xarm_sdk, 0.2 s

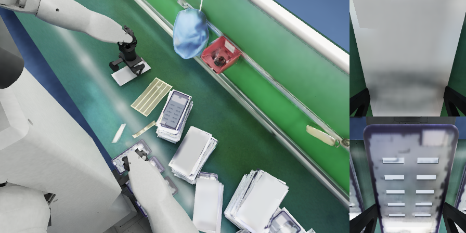R 209 -9 24, 1 1 -100, -4 100 1, 76. L 440 463 24, 0 0 -100, -5 100 0, 84. Camera 202 -232 940, 25 35 -90, 82 -58 0
right.set_servo_cartesian([209.2, -9.4, 24.1, 179.6, 0.7, -177.5])
right.set_gripper_position(715)
left.set_servo_cartesian([440.2, 463.3, 23.6, -180.0, 0.1, -177.3])
left.set_gripper_position(794)

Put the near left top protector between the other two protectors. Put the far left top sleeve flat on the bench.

right.set_servo_cartesian([205.2, -8.4, 23.0, 180.1, -0.4, -176.9])
right.set_gripper_position(660)
left.set_gripper_position(742)
